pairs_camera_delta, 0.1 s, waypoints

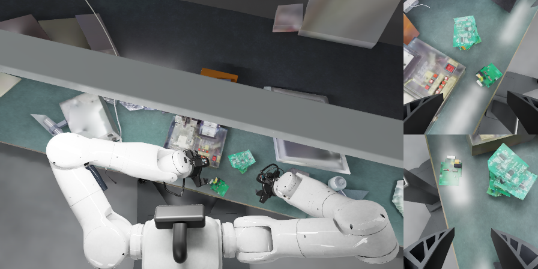R 261 227 1144, -27 15 95, 52 -81 27, 46. L 5 149 1101, 41 17 90, 29 91 -31, 89. Camera 1344, 1 -31 -95

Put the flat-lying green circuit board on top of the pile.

R: position x=+0 y=+0 z=+0 rotation rx=+0.1 ry=+0.0 rz=+0.0 grip=-1 | L: position x=-5 y=+1 z=-5 rotation rx=-0.1 ry=+0.0 rz=-0.2 grip=+1
